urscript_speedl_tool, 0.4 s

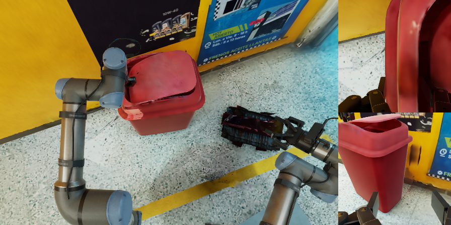R 424 856 302, -70 34 63, 67 0 74, 70. L -223 893 495, -14 97 18, 98 11 19, 50. Camera 1381, 0 92 38, 100 0 0

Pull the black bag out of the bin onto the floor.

speedl(in_tool([0.000, 0.000, 0.000, 0.00, 0.00, 0.00]), a=5) # right
rq_move(50) # right
speedl(in_tool([0.010, -0.018, -0.129, 0.00, 0.00, 0.00]), a=5) # left
rq_move(111) # left
